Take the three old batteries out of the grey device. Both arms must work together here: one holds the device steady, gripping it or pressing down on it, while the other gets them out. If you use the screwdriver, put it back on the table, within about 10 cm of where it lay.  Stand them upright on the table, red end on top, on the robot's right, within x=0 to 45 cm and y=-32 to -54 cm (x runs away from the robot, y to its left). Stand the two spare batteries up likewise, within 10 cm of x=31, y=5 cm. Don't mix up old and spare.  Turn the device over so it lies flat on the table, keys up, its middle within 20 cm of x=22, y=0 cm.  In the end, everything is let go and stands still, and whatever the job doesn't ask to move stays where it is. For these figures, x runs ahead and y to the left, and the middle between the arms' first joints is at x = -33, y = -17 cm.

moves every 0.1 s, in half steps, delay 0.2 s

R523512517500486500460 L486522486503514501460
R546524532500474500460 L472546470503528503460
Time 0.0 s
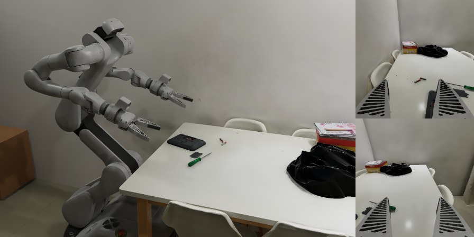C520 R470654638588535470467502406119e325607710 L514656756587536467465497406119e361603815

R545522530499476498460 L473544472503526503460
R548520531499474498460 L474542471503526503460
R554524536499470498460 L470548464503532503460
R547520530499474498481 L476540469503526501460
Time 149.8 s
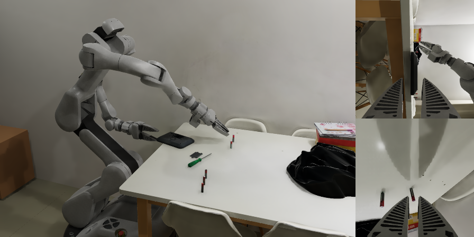C520 R566688728575565508510476597022e464597653 L468701747584501446501400500047e375621817

R463482439 L517498487
R463482439 L515498488
R462486437e473486438 L517496487
R461486435e469488439 L516496486
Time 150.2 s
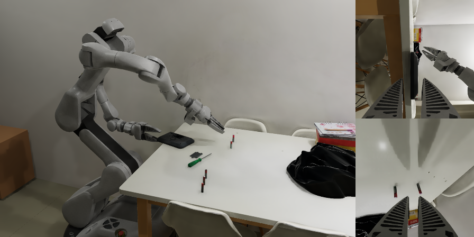C520 R558683720576565509509476597022e462590642 L472701745584501446500400499047e376622816

R458492432 L516496486
R459490434 L516498486
R461486435 L516498486
R461486435 L512496487
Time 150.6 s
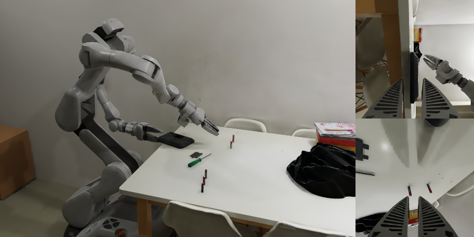C520 R549681708576565509509476597022e456587631 L475701743584501446500400499047e376623816

R461486435 L510496488
R461486440 L508498488
R461484440 L509498490
R463484439e441486449 L507496491
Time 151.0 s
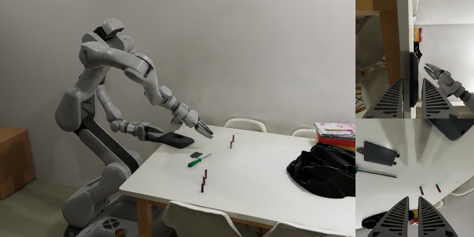C520 R540680696576565508510476597022e449582620 L477701742584501446500400500047e377624815

R463484439e436488449 L505496492
R457492437 L504498492
R460488438 L505498492
R467486444 L505498490
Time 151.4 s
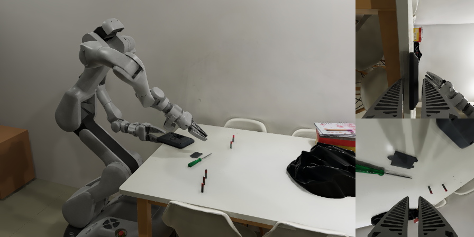C520 R532679686576565508510476597022e439580612 L479701741584500446500400500047e377625815

R480486463 L504498492
R485488471 L502498493
R483490472 L502498493
R483492472 L502498493
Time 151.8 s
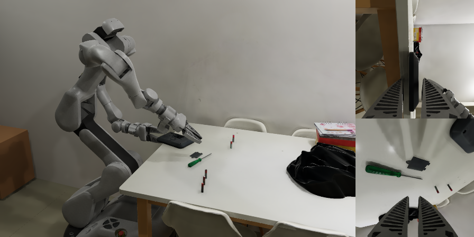C520 R524678675576565508510476597022e427575605 L480701740584500446500400500047e377625815

R488490479e458502486 L502498493
R491492482e462506489 L500498496
R492496484 L500498496
R491498488 L500498496
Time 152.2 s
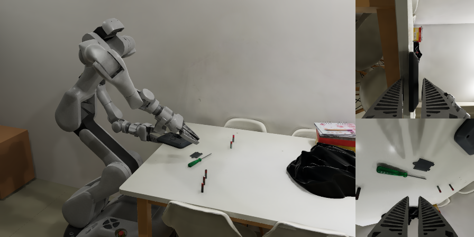C520 R521677670576565508510476597022e420574602 L480701740584500446500400500047e378626815

R495496491 L500500496
R495496493
R495496493e472512493
R495496493e467516493
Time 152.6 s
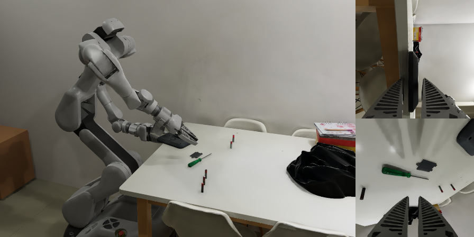C520 R519676667576565508510476597022e416574601 L480701739584500446500400500047e378626815

R495500491
R496500495
hold
hold
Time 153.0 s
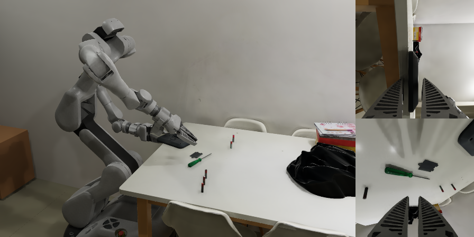C520 R518676666576565508510476597022e412576600 L480701739584500446500400500047e378626815

hold
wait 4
L500500500500500500460
L500500500500500500460
L500500500500500500471
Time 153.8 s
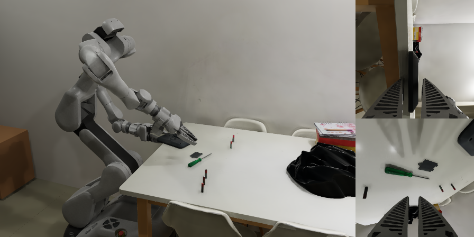C520 R518676666576564508510476597023e411576600 L480701739584500446500400500038e378626815

L500500500500500500476
L500500500500500500476
L500500500500500500476
hold
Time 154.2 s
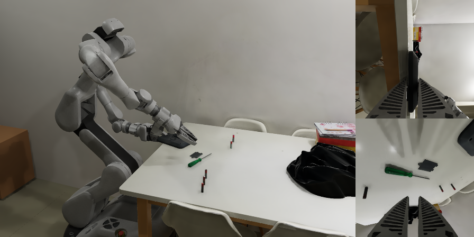C520 R518676666576564508510476597023e411576600 L480701739584500446500400500024e377625815

hold
L500482500
L500466500
L498430501501500504490
L497406503505500507490
L496390508506500511490
L495388508507500512490
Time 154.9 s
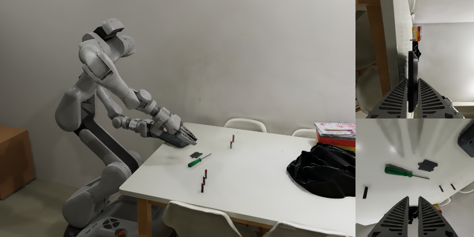C520 R518676666576564508510476597023e411576600 L481692738584502445502400499023e373619817

L494386507506500511490
L496388506506498511490e456382508
L498430505541504483490e462424484
L496474506577512455490
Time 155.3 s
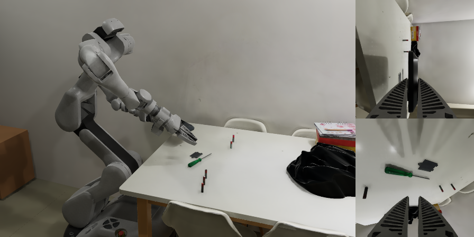C520 R518676666576564508510476597023e411576600 L481671739583512445510401494023e364599821

L505492513587510442490
L508488510586510438490
L508490510586512438490
L508490510587512440490
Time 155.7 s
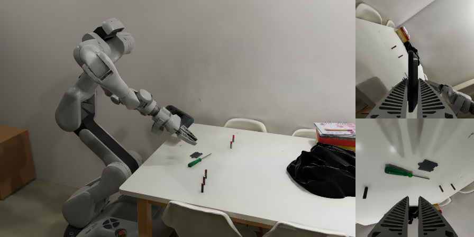C520 R518676666576564508510476597023e411576600 L479666738582516445484414452023e358592817

L508490510589512440490
L508490510588512438490e497514480
L510488509586512438490e499514485
L505486502586516438490
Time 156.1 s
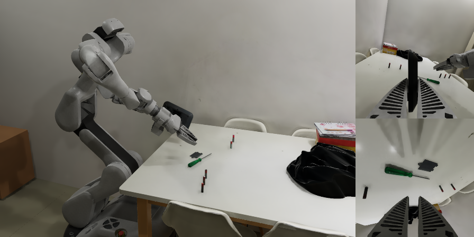C520 R518676666576564508510476597023e411576600 L479667739582516446448483416023e355594808

L505486502586514438490
L508488504588514438490e487496460
L508486504590514437490e491488476
L505484502597516432490
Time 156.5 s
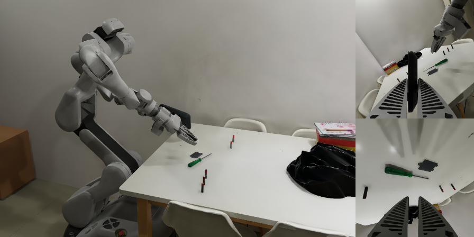C520 R518676666576564508510476597023e411576600 L479667739583516446447554435023e354595802

L504486505602518430490
L504486505609518426490e493470505
L505516507578512446490e509502535
L501538502543508465490e523534551
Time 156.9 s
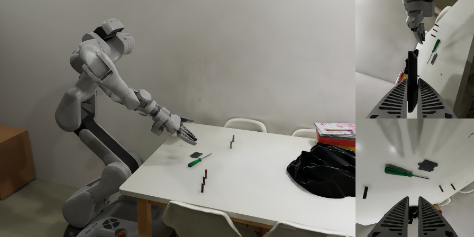C520 R518676666576564508510476597023e411576600 L480667739583516447470593481023e352594798

L501560502510504486490
L502570499
L504572499e539564537
L504570499499500496490e545564541
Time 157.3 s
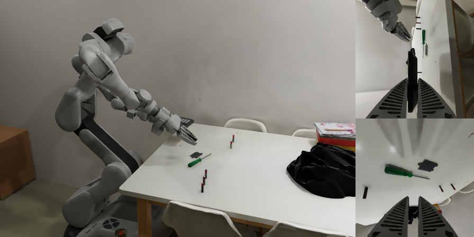C520 R518676666576564508510476597023e411576600 L480676740584513447489599507023e356600804

L504540500
L506534500
L504536500497500497490
L503540501e532538516
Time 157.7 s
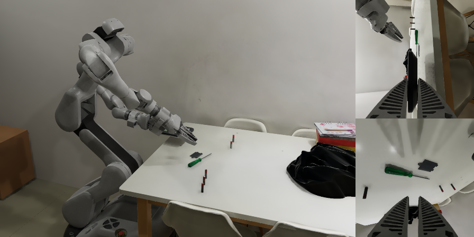C520 R518676666576564508510476597023e411576600 L480688739584512446490599507023e362610809

L505530502e527528520
L505522502
L505518502
L503516501
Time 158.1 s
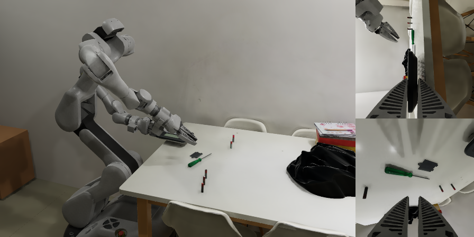C520 R518676666576564508510476597023e411576600 L480695739583510446491599506023e366615811

L503512501
L503508501
L503508501e512510510
L503508501e513510512
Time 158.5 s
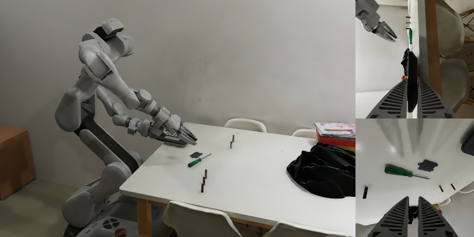C520 R518676666576564508510476597023e411576600 L480699739584510446491599506023e368618811

L503508503
L503508503
L503506501
L503504501
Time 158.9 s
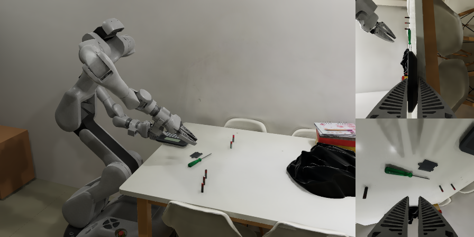C520 R518676666576564508510476597023e411576600 L480700739583510446492600506023e370619812

L501504504
L501504504
L501504504
L501502504
L501502504
L501504504
L501502502
hold
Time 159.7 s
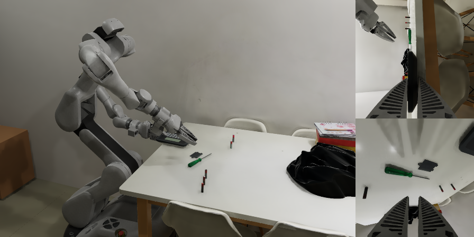C520 R518676666576564508510476597023e411576600 L480701739584509446492600505023e371620812

L501502502500498500524
L498502501500500500524
L500502500500500500522
hold
hold
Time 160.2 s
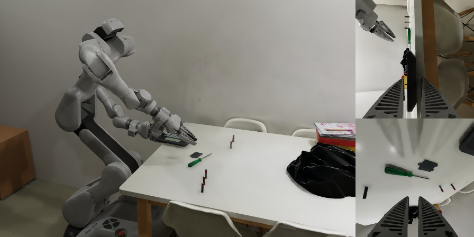C520 R518676666576564508510476597023e411576600 L480701740584510446492600505043e370620811

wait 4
L481496511
L465496521
L464502524
L471502519503500503500
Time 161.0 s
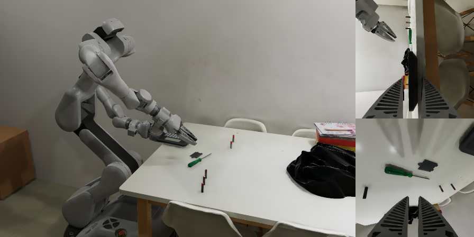C520 R518676666576564508510476597023e411576600 L479700740584509446493600505044e370620812

L475500518
L478498517503500503500
L482498515e498482518
L486498514e501484519
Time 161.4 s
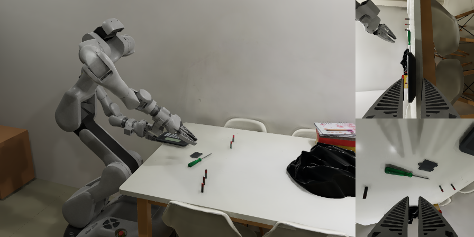C520 R518676666576564508510476597023e411576600 L473700743584511446491599506044e368616813

L486500509503500503500
L488498509505500509500
L490496508509500514500
L488496507511500517500
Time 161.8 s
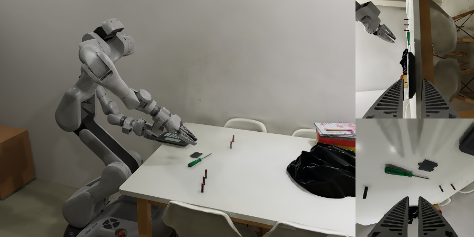C520 R518676666576564508510476597023e411576600 L471700746583513446489599507044e367613816

L488496507509500514500
L491496505505500507500
L497500503
hold
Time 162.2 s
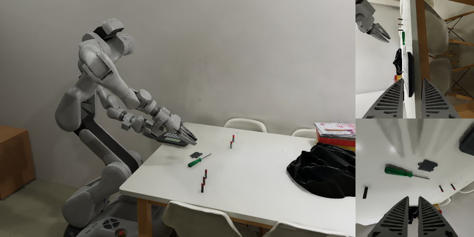C520 R518676666576564508510476597023e411576600 L469700746582524447480597513044e364606817

hold
hold
L499500503500500500460
L498500501500500500460
L498500501500500500474
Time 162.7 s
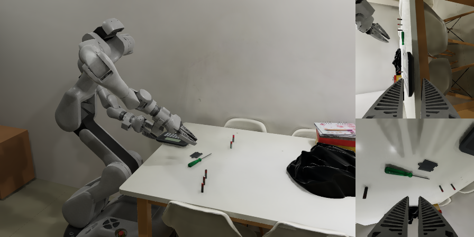C520 R518676666576564508510476597023e411576600 L469700747582524448480597513035e363605817

hold
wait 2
L492498477501500502500
L482496456502500506500
L490496455
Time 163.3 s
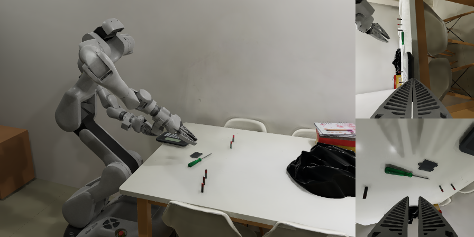C520 R518676666576564508510476597023e411576600 L469700746582525448479597513000e363605816

L503498469505498502500
L522500479
L536498487
L548498486
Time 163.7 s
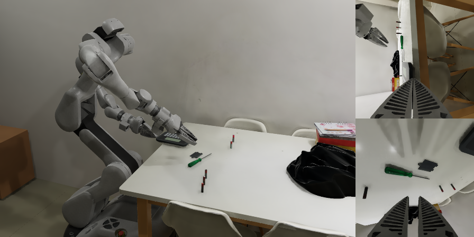C520 R518676666576564508510476597023e411576600 L467699738581528448476596515000e361604813

L556496484
L556496484
L548494486
L539496490e517524506
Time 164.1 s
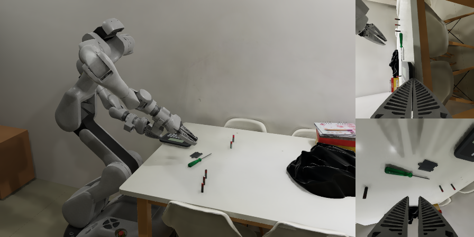C520 R518676666576564508510476597023e411576600 L475700736581529449476596516000e363608812

L525496493e514516508
L521496494
L522496496
L522496496
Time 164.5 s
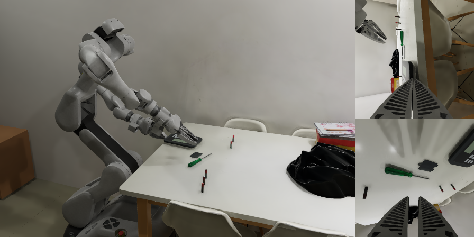C520 R518676666576564508510476597023e411576600 L481700734581528448476596515000e365612813

L519498495
L517498494
L516498496
L516498496
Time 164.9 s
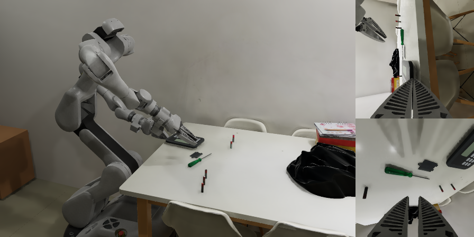C520 R518676666576564508510476597023e411576600 L484699733581528449476596516000e366613812

L516498496
L512498498
L508498499
L506498498
